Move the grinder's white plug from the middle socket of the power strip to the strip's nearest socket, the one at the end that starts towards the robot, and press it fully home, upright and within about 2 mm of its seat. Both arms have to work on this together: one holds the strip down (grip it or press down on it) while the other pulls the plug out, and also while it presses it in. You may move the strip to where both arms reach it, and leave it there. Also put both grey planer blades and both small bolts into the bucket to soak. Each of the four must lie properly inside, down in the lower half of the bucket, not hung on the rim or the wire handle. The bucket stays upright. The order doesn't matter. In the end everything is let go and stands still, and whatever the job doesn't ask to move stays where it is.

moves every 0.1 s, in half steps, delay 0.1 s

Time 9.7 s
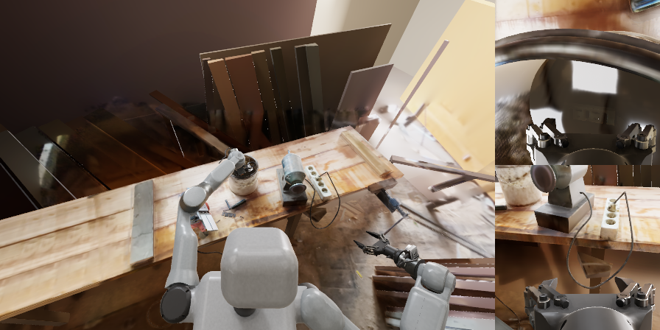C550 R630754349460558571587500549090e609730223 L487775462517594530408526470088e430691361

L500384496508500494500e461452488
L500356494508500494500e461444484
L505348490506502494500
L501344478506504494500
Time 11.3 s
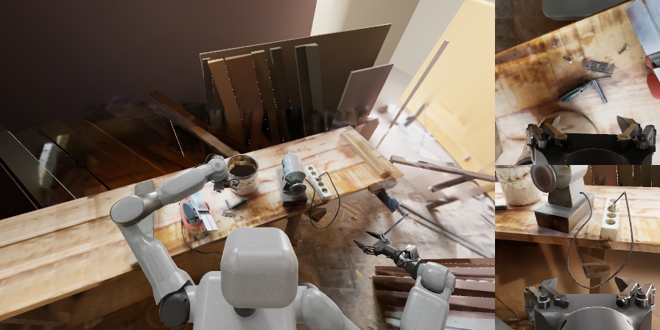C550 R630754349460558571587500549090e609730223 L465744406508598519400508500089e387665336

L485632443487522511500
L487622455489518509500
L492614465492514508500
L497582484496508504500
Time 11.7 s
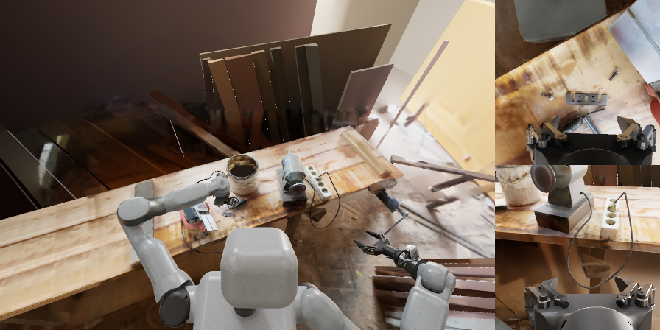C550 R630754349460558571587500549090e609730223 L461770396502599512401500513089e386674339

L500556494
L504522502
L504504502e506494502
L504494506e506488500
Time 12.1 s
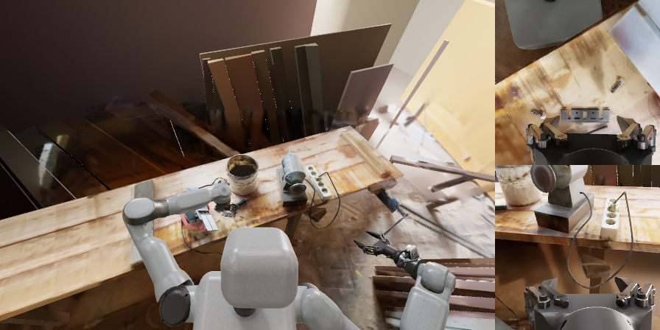C550 R630754349460558571587500549090e609730223 L461781394501600509401499515089e386679342

L502492508
L502492506
L504490506
L504492506
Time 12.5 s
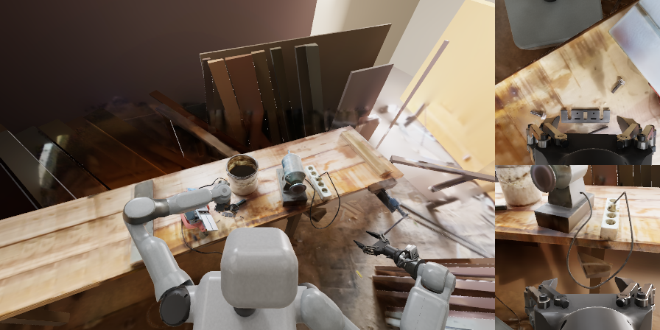C550 R630754349460558571587500549090e609730223 L461781394501600510401499515089e387678342

L502496504
hold
hold
L502508504
L504520506
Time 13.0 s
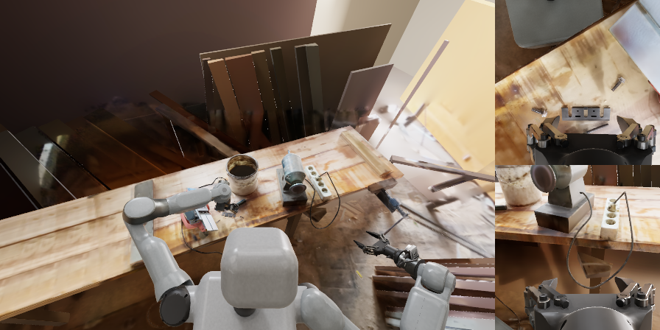C550 R630754349460558571587500549090e609730223 L461780395501599510401500515089e387678342

L506534504
L504542500
L500540498
L498532498
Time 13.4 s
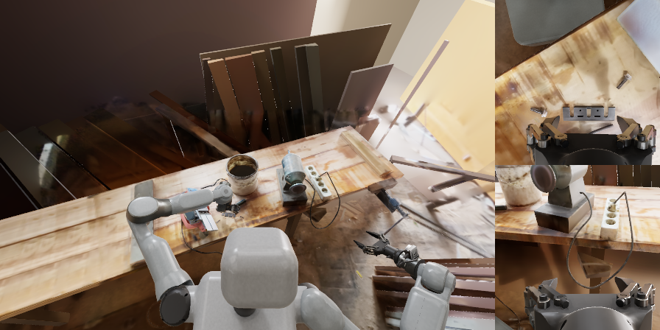C550 R630754349460558571587500549090e609730223 L463786396502599511401500515089e388680344

L498518498
L498510498e504494502
L498506498e504492500
L496502500
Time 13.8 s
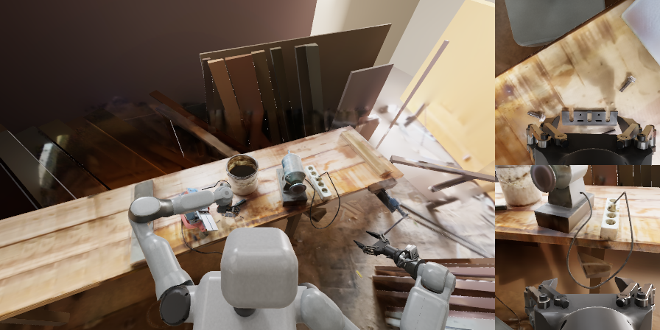C550 R630754349460558571587500549090e609730223 L463789396502599510401500515089e389682344

hold
hold
L498502498
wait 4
L500500500500500500460
L500500500500500500460
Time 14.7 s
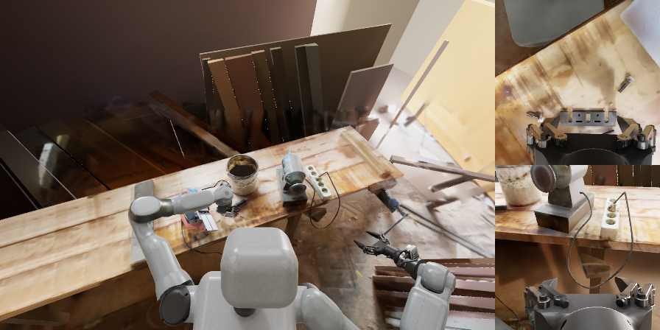C550 R630754349460558571587500549090e609730223 L462789396501599510401500515084e389681344

L500500500500500500460
L500500500500500500460
L500500500500500500460
hold
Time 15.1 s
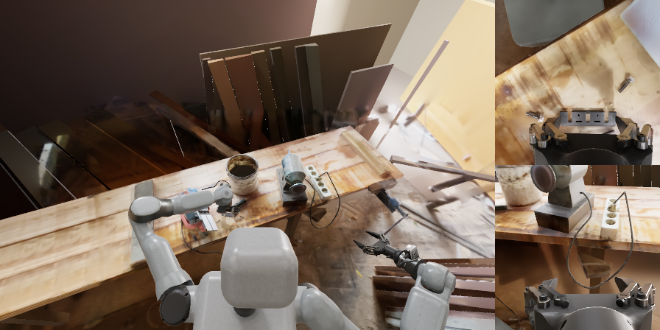C550 R630754349460558571587500549090e609730223 L462789396501599510401500515084e389681344

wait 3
L500482500
L502464498
L511426513504494496490
L521400523506490492490
L531378544511486489490
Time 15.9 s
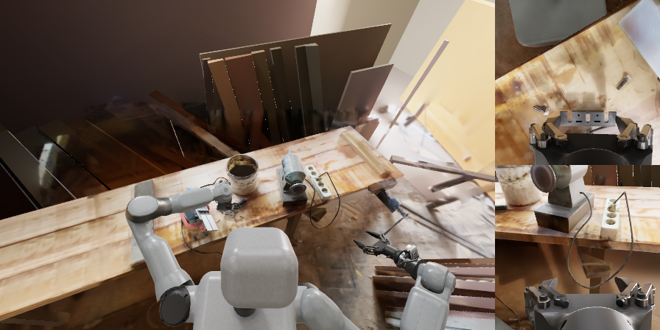C550 R630754349460558571587500549090e609730223 L464777397503599511401502511084e389675342

L537372554513482489490
L540368561513480487490
L540368563513480487490
L538374574513478487490
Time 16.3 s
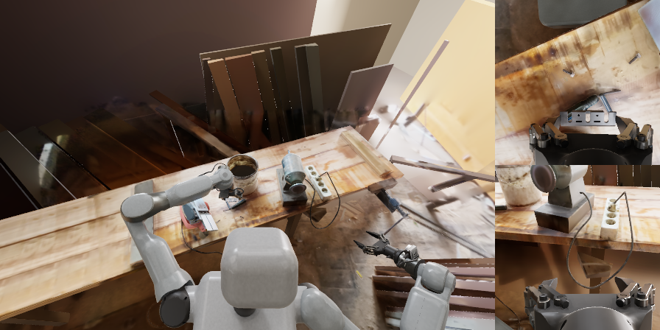C550 R630754349460558571587500549090e609730223 L471755406509598517400509500084e392667340

L539380582513478485490
L536396598513476485490
L535408612513476485490
L533438626511478485490
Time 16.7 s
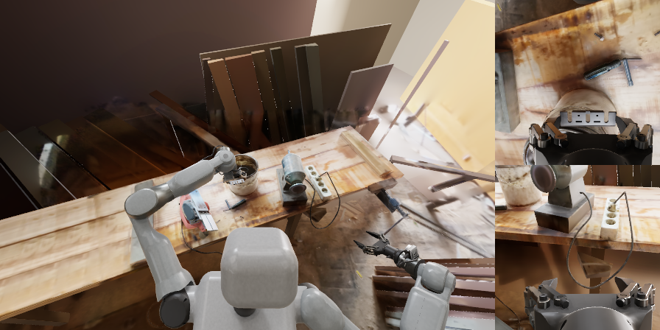C550 R630754349460558571587500549090e609730223 L479733423515595527403520486084e400661342

L528460638509480485490
L520508637507482488490
L518534633505482488490
L511588593498488494490
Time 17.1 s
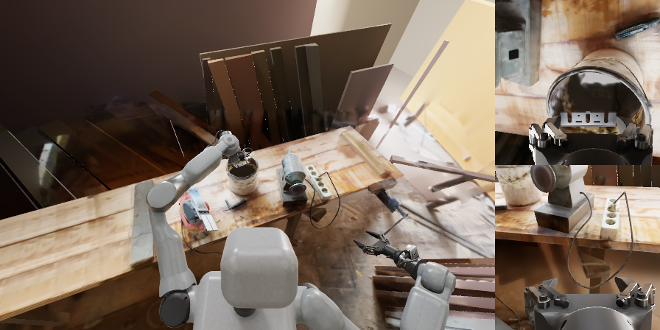C550 R630754349460558571587500549090e609730223 L485728449520591536408530476084e414665350

L502622560496492500490
L500644530494496504490
L505648514492500504490e524584527
L504636508492500504490e521582521
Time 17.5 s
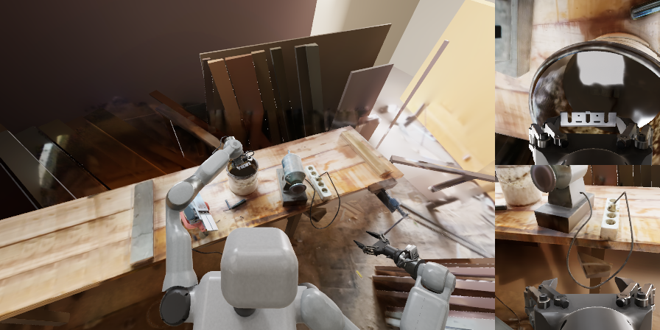C550 R630754349460558571587500549090e609730223 L487751460519592535409530471084e424678357

L508624506494500500490
L508586506496500500490
L500562504
L500530504
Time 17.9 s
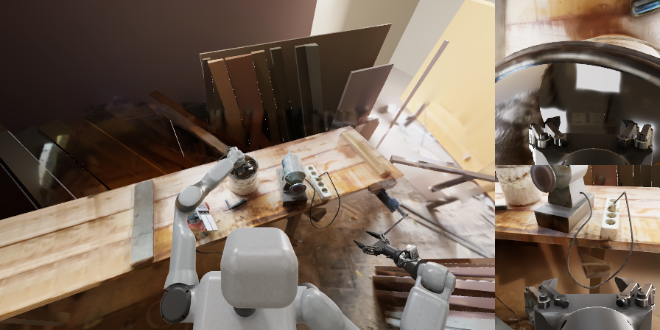C550 R630754349460558571587500549090e609730223 L488772461518593531409528471084e428690360

L498514500
hold
hold
hold
L500500500500500502514
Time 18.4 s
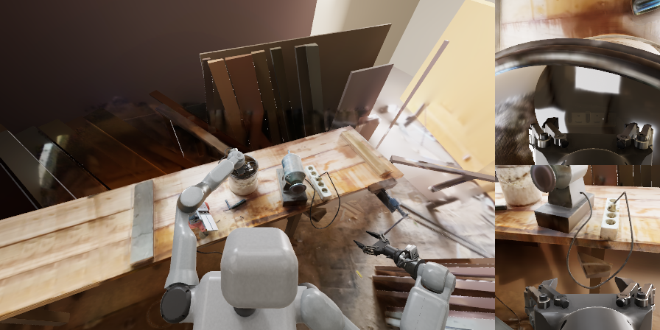C550 R630754349460558571587500549090e609730223 L488775461518593531409528470084e429692361

L500498500500500502506
L498484498500500500506
L496468498
L496428496502500498500
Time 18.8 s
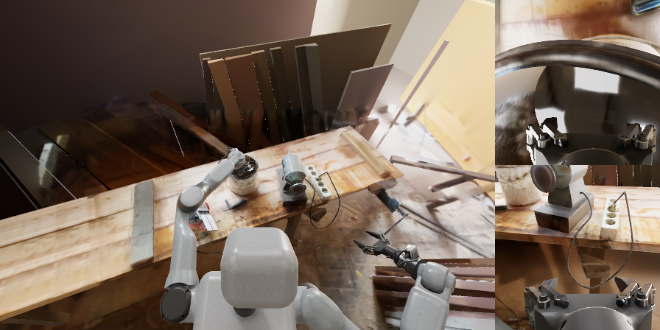C550 R630754349460558571587500549090e609730223 L487773461518593531408527470088e428691360

L500402492504500496500
L498374492506500496500e467450486
L499364490506502496500e471450484
L501358488508502496500
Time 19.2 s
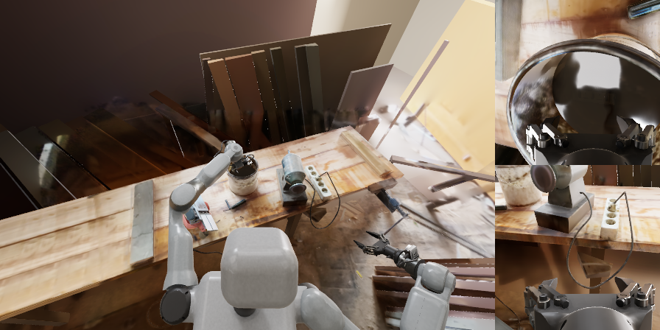C550 R630754349460558571587500549090e609730223 L486754460519592533409529470089e423682358

L497358484508502498500
L483378455512510503500
L466396430515518509500
L450448399517528517500
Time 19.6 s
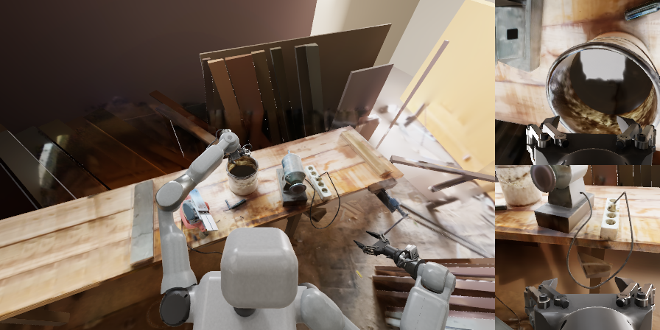C550 R630754349460558571587500549090e609730223 L482728455520590539408531476089e414671352

L453486379519534521500
L450524369511540523500
L450536367507544524500
L449552377500546526500
